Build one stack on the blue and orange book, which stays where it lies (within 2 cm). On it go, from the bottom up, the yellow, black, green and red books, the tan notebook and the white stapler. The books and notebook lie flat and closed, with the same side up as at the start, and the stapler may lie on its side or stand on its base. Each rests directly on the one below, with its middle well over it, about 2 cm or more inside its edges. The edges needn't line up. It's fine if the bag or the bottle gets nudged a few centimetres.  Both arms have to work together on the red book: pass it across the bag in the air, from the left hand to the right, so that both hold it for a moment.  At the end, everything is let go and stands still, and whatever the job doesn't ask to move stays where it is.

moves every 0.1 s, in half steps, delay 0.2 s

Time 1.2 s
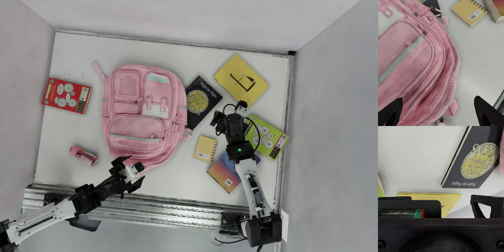C587 R541770276497585553412472539094 L448764222549578538554508416096

R524528564479534479500
R525532558475534478500
R525524551478532479500
R526528547476532480500
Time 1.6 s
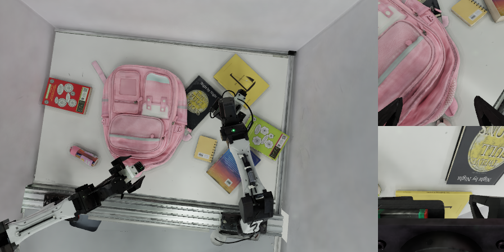C587 R542774287508589546416481551091 L448764222549578538554508416096

R528532534473532478500
R525524528476530480500
R526526505482524480500
R529524469481516483500
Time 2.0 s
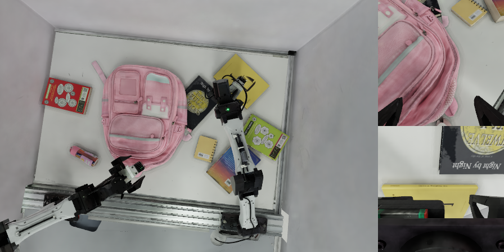C587 R543778301518590539423489562091 L448764222549578538554508416096

R528512451479510485500
R519490470490508488500
R514486484497506490500
R514484490500506492500
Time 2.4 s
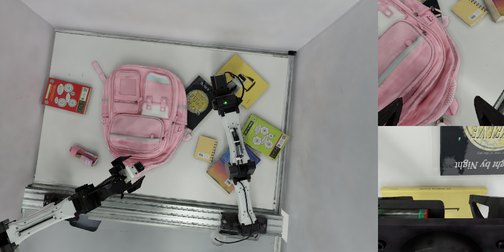C587 R545784301524592531426497568091 L448764222549578538554508416096

R512484490500504492500
R508484492500504494500
R505486495
R503482497
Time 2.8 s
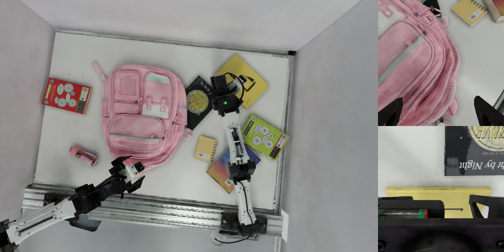C587 R546784300526592529427499569091 L448764222549578538554508416096

R501480502
R501480502
R501480504
R499482504
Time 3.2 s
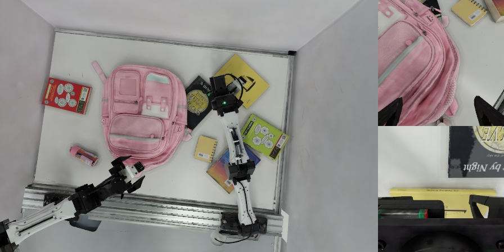C587 R547784299529592527428502569091 L448764222549578538554508416096

R499490504
hold
R501504502
R501504502
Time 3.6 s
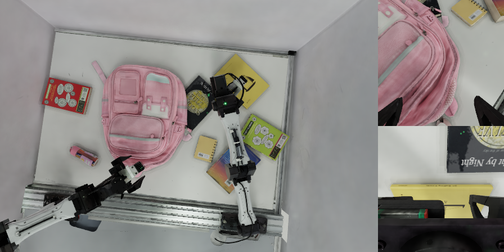C587 R546781299528591529428500570091 L448764222549578538554508416096

R499504502
R499508502
R501510502
R500510500
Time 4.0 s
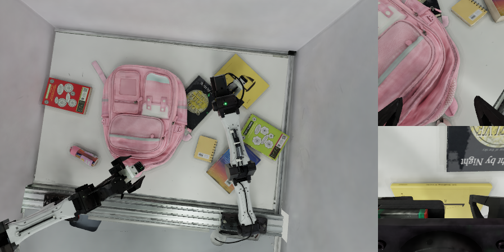C587 R546781299528591530428500570091 L448764222549578538554508416096

R500510500
R498512501
R498512501
R500512500
R500512500
R499512498
R498512499
R498510499
R499508496
R500502492
R502498485
R504488478
R503452481511500503500
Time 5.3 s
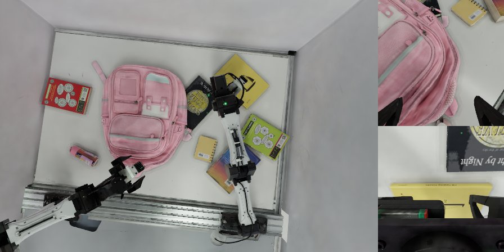C587 R547783298529592528428502569091 L448764222549578538554508416096

R498416494524500506500
R498410499527500507500
R496424507524500506500
R494446510520500505500
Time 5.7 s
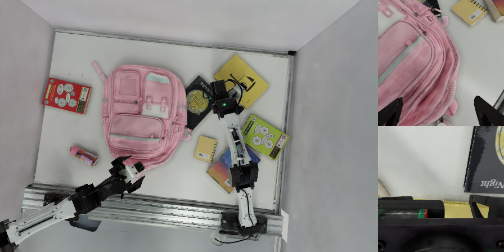C587 R548785291530593523428506569091 L448764222549578538554508416096

R496466507513500503500
R495468505509500502500
R495460505511500503500
R496458507511500503500
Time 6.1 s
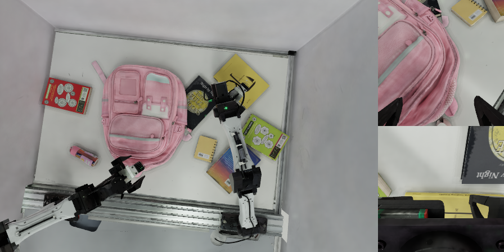C587 R548783292529592526428503569091 L448764222549578538554508416096

R496460507511500503500
R495462505509500502500
R497468503507500502500
R498484501
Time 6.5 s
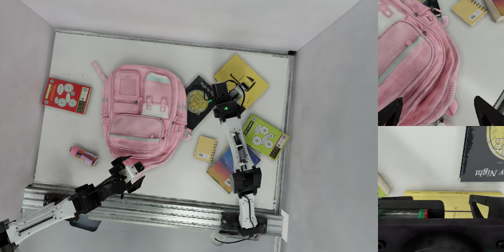C587 R548782292529592528428501569091 L448764222549578538554508416096

hold
R499508498
R499510498
R499510498
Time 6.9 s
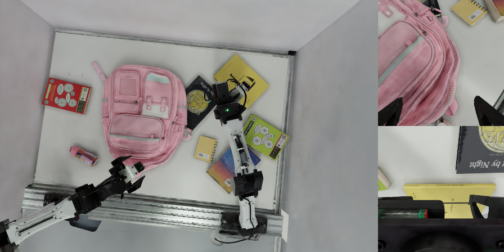C587 R548777293528591531428498569091 L448764222549578538554508416096

R499508498
R499508498
R499508498
R499508498
R499508498
R499508498
R496504493
R490498486
R487482483
R487460483
R492434486
R497410490
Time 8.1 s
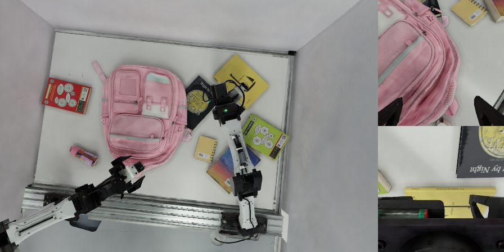C587 R546779291528592529428500569091 L448764222549578538554508416096

R501420496
R502446493
R504482486
R504490486
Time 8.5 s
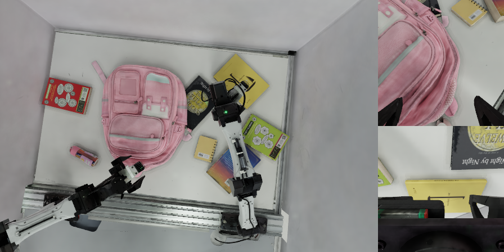C587 R545768292527591532428497569091 L448764222549578538554508416096

R504490493
R503488495
R502488499
R501486502
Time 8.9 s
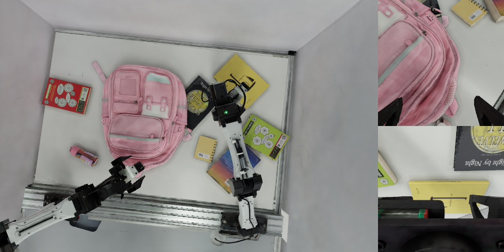C587 R545769290528591529428500569091 L448764222549578538554508416096

R501488504
R501494502
hold
hold
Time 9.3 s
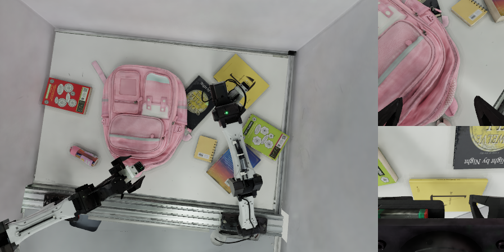C587 R545767290528591530428499569091 L448764222549578538554508416096

hold
R507524510496500501500
R511546524492500502500
R517570539488500503500
R520602542485498506500
R524602518478498504500
R524582491476496503500
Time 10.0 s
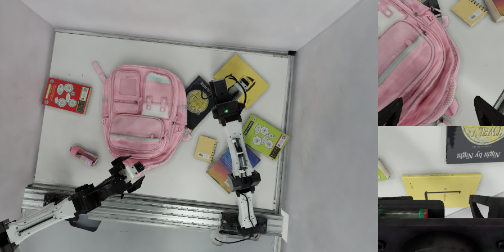C587 R544767296526590534428495570091 L448764222549578538554508416096

R514540490486496502500
R503516497492494502500
R502516499494494502500
R502516499494494502500
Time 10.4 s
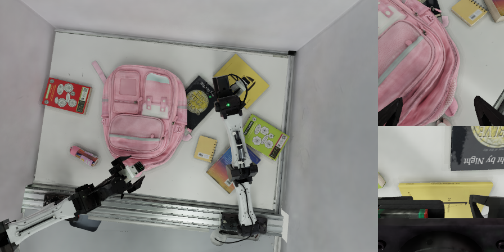C587 R547777296526593527429499571091 L448764222549578538554508416096

R504522499494496502500
R505526496494498502500
R506524498494500500500
R506514498
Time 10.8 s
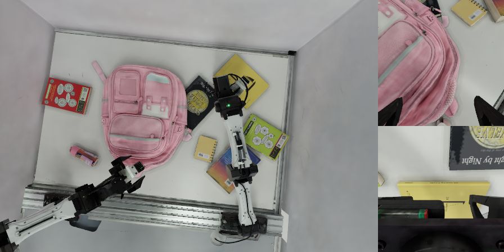C587 R547777297524593527427499569091 L448764222549578538554508416096

R502508499
R499504498
hold
hold
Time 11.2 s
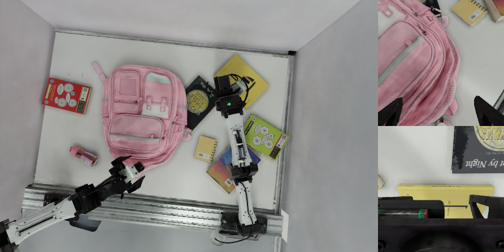C587 R548779296524594525427500569091 L448764222549578538554508416096

R498496501
hold
hold
R499496502
R499496502
R499496502
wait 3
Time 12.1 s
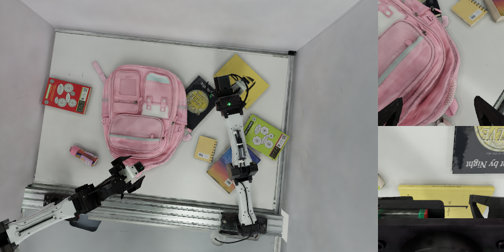C587 R548779296524594525427500569091 L448764222549578538554508416096

hold
hold
hold
hold
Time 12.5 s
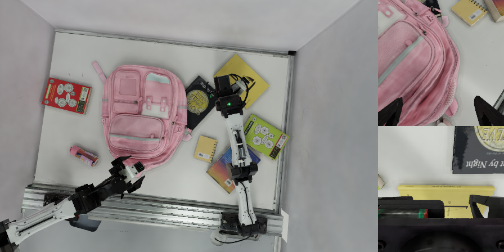C587 R548779296524594525427501569091 L448764222549578538554508416096

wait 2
R501496498
R501492496
R501490489
R502488485
R504486476
R504478472
R499440496522500504500
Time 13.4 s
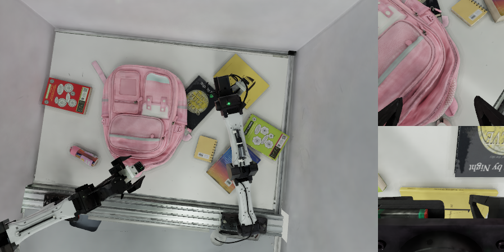C587 R549785291526595516427509568091 L448764222549578538554508416096

R494428510529500506500
R494438510524500506500
R495452512520500505500
R495464512516500504500
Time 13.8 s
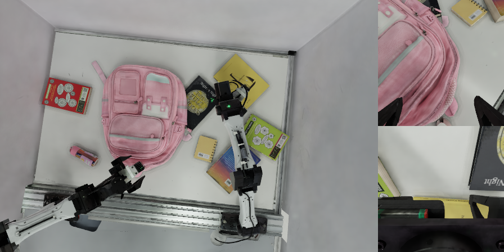C587 R549783288526595518427507568091 L448764222549578538554508416096

R494468510513500503500
R496464507511500503500
R495462505511500503500
R495462505511500503500
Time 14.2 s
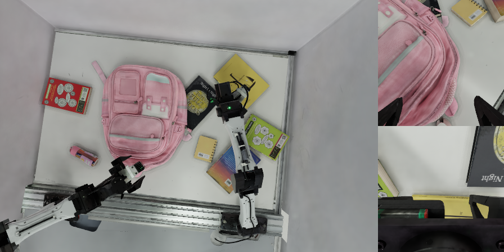C587 R549782289525595521427505569091 L448764222549578538554508416096

R497464505511500501500
R497470505509500502500
R497484503
hold
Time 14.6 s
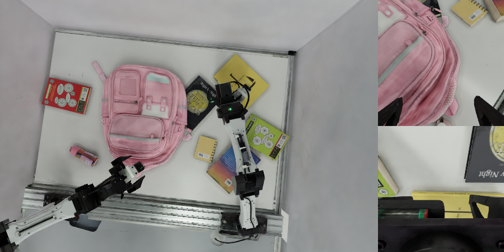C587 R549777289524594525427501569091 L448764222549578538554508416096

R499514496
R499514498
R500510500
R502510499
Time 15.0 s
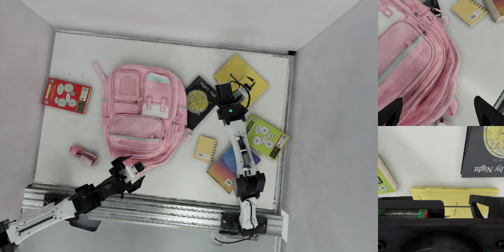C587 R549776289524593526427500569091 L448764222549578538554508416096

R502508499
R502508499
R500508500
R502508499
R502508499
R496504495
R491498490
R488482487
R487464483
R491442482
R494422487
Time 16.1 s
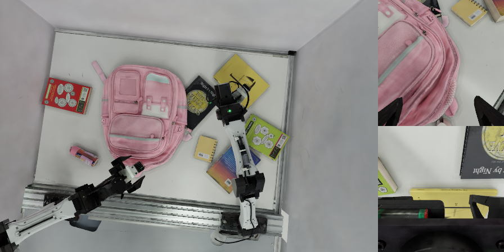C587 R547776288524594525427500569091 L448764222549578538554508416096

R499436490
R504468484
R504506478489502497500
R504518478489500497500
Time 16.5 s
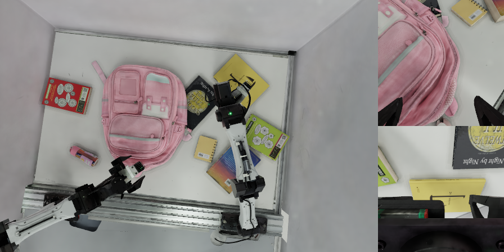C587 R546765289523593530427496569091 L448764222549578538554508416096

R504516484491500496500
R503516489491500498500
R502510491493500498500
R500510494
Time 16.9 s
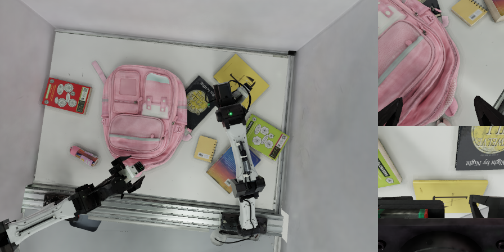C587 R546765288524593527428498569091 L448764222549578538554508416096

hold
R499494502
R499490504
R501490504
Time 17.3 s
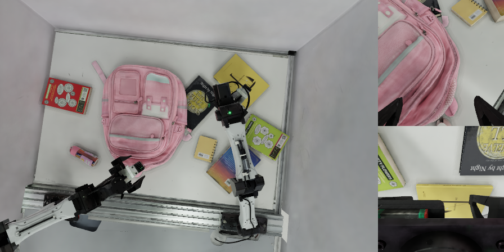C587 R546767286525594524428502569091 L448764222549578538554508416096

R501492504
hold
hold
hold
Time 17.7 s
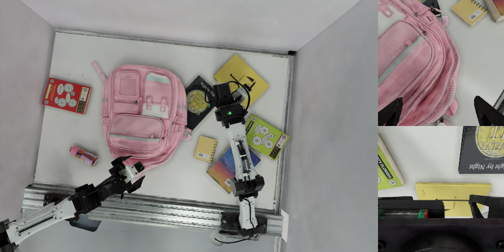C587 R546766287525594525428501569091 L448764222549578538554508416096

R503516512
R504532522
R506558538502500501500
R508578550
R507566546505500503500
R512560549507500502500
R514548550509500504500
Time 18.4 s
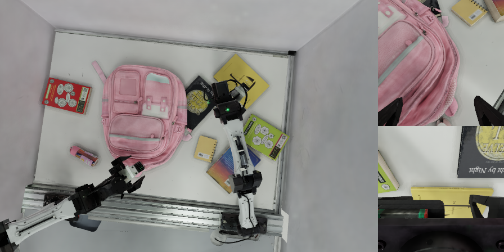C587 R546774289525594523428502569091 L448764222549578538554508416096

R512536551512500505500
R510532543509498504500
R509540531503498503500
R505544524501496502500
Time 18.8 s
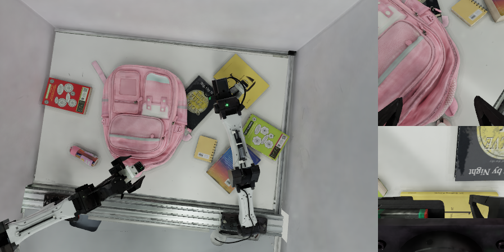C587 R547783295525594524429501570091 L448764222549578538554508416096

R505536519
R508538512499496502500
R508534512
R508526512501496502500
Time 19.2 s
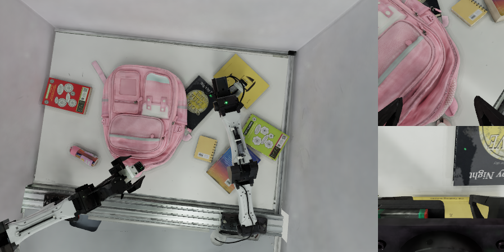C587 R547789296525594523429502570091 L448764222549578538554508416096

R507536509
R507538504494496502500
R507536504494496502500
R507538504494496502500
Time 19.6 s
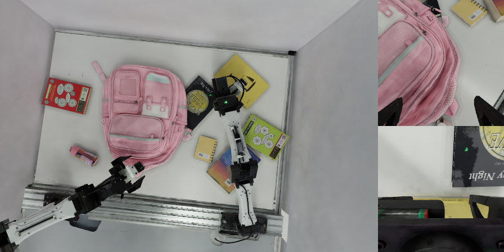C587 R547790297525594524429501570091 L448764222549578538554508416096

R507530502494496502500
R507518504
R507522502
R506524498497496503500
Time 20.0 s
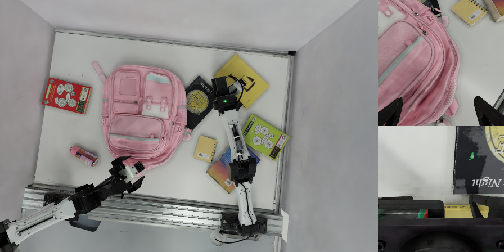C587 R547794298525594523429502570091 L448764222549578538554508416096

R507524496495496504500
R507524496494496502500
R504520493492496502500
R504520493492496502500
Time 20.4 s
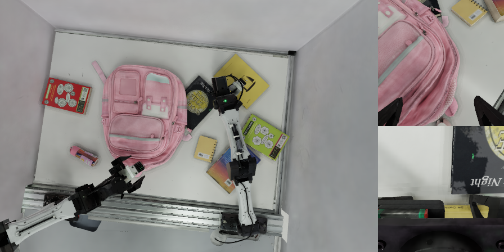C587 R547795299525594524429501571091 L448764222549578538554508416096

R506520492492496502500
R506520492492496502500
R506520492494496502500
R504520491494496502500
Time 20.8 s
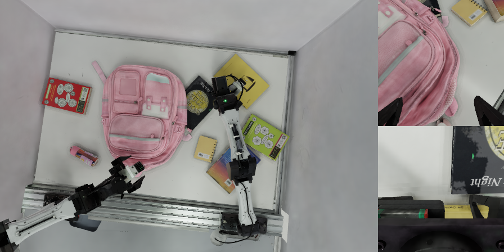C587 R547795299525594524429501570091 L448764222549578538554508416096

R504520491494498502500
R504520491494500502500
R504520491494500502500
R504520491494500502500
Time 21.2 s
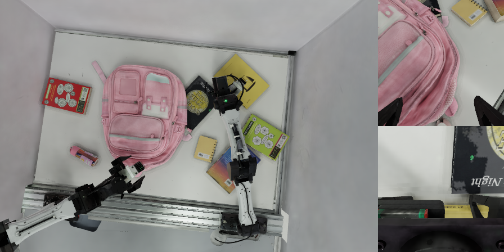C587 R548795299525594525428501569091 L448764222549578538554508416096

R504520491494500502500
R503520489494500502500
R506508492498500499500
R507496494501500496500
R512494499
R518494505500502494500
R524490510504502493500
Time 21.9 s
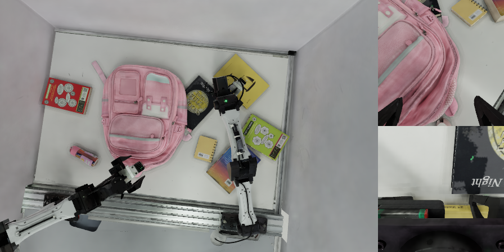C587 R548795299525594525427501569091 L448764222549578538554508416096

R527488515507502490500
R526488511507502490500
R526488511506502490500
R531488514506500490500
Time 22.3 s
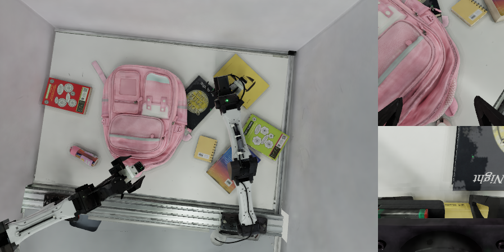C587 R549795300525593526427501568091 L448764222549578538554508416096

R536488519507498490500
R547486526507492490500
R555486532507486490500
R559486539510480491500
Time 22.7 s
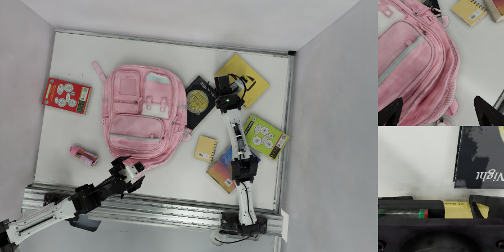C587 R551795301526593527425502566091 L448764222549578538554508416096

R557486548512476490500
R554486553514472492500
R551486556515470494500
R541486557517472493500
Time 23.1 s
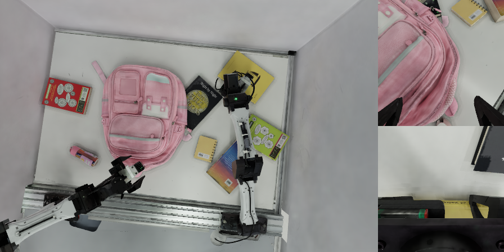C587 R560795305526592530419504559091 L448764222549578538554508416096

R532486555519474495500
R523484554519476495500
R519484553518478497500
R517484545518478497500
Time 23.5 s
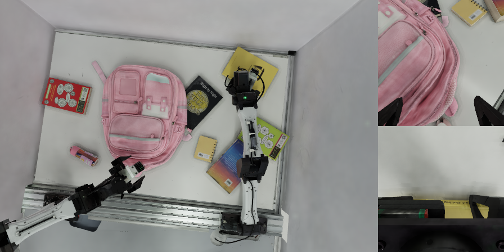C587 R566795309524590535413504550091 L448764222549578538554508416096

R516484541520478496500
R517484537520478496500
R500500500500500500500
R500500500
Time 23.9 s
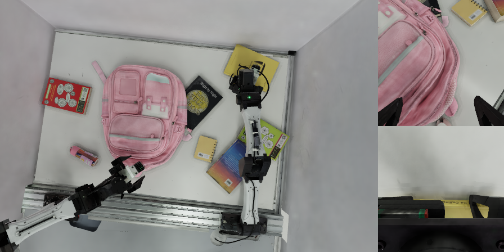C587 R568795312521589540409503542091 L448764222549578538554508416096

hold
hold
hold
hold
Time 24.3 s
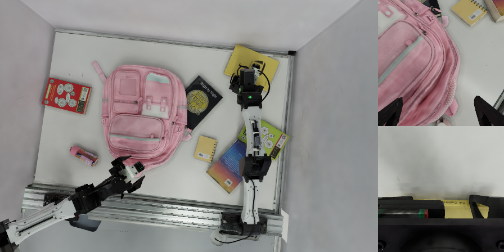C587 R568795313520589540408503540091 L448764222549578538554508416096

hold
hold
hold
hold
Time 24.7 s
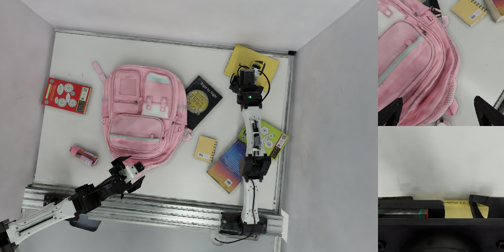C587 R568795313520590540409502542091 L448764222549578538554508416096

R500498500500500500500
hold
hold
hold
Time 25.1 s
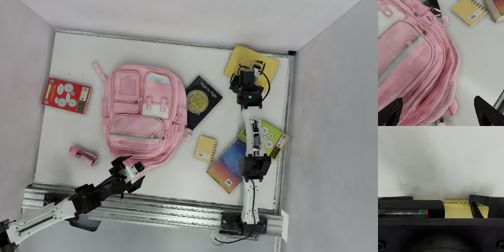C587 R568795312521590539410503543091 L448764222549578538554508416096

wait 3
R503494512510490497500
R507490519519480495500
R509486524519480495500
R511482530517482495500
